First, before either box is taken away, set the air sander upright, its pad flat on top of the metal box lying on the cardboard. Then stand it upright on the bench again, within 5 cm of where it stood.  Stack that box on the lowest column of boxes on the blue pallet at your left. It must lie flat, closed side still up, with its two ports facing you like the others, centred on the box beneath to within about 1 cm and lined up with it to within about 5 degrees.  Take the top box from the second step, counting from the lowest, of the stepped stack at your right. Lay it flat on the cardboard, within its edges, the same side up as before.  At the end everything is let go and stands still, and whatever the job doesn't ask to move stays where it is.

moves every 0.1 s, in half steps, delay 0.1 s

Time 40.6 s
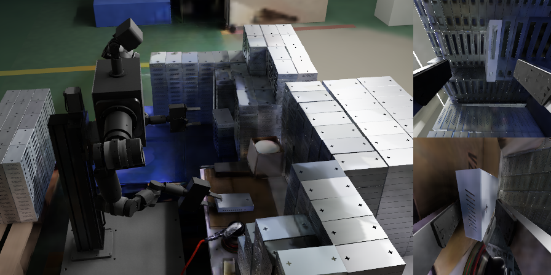C535 R508847620587546518546411507045e420787547 L487826770599500517500600499085e386767777

R461468493501500494527e498504469
R451444490501500490527
R453448490501500492522
R461458491501500494514
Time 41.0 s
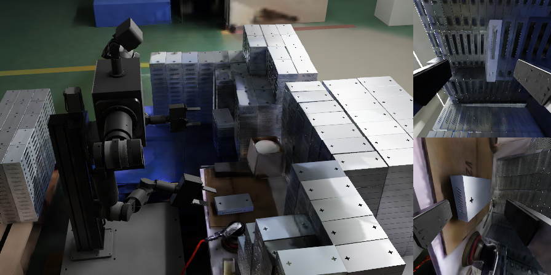C535 R500839619589542518541409507076e418788542 L487826770599500517500600499085e386767777

R478478495e504502484
R494496497
hold
hold
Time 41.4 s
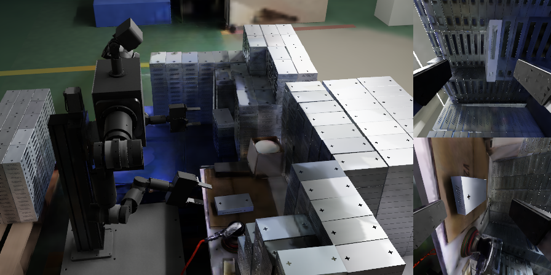C535 R496835618590540518540408507085e416788539 L487826770599500517500600499085e386767777

hold
hold
hold
hold
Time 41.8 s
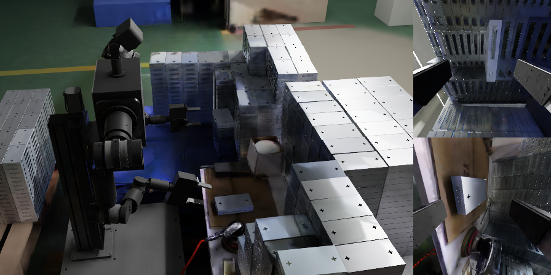C535 R496835618590540518540408507085e416788539 L487826770599500517500600499085e386767777

hold
hold
hold
hold
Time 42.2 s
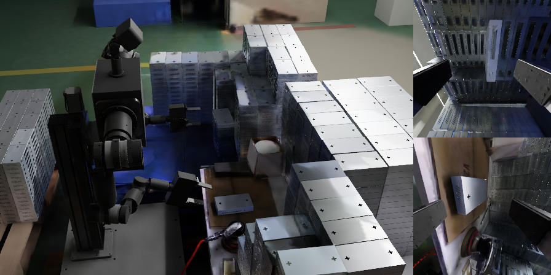C535 R496835618590540518540408507085e416788539 L487826770599500517500600499085e386767777

hold
hold
hold
hold
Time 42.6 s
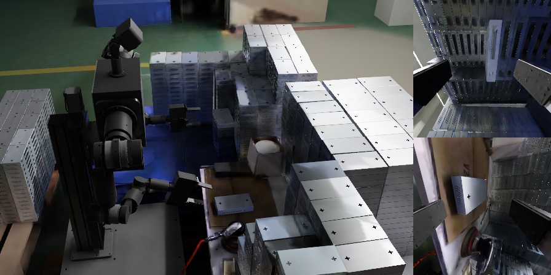C535 R496835618590540518540408507085e416788539 L487826770599500517500600499085e386767777

done
